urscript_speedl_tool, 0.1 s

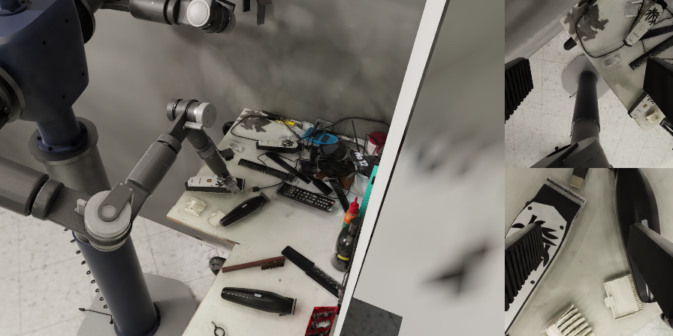R -62 975 870, 33 93 17, 46 0 -89, 61. L 3 653 1223, -2 100 -1, 49 0 -87, 75. Camera 1057, 0 72 69, 100 0 0

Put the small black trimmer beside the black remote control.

speedl(in_tool([0.048, 0.118, -0.014, 0.24, 0.11, -0.47]), a=5) # right
rq_move(42) # right
speedl(in_tool([0.000, 0.000, 0.000, 0.00, 0.00, 0.00]), a=5) # left
rq_move(0) # left
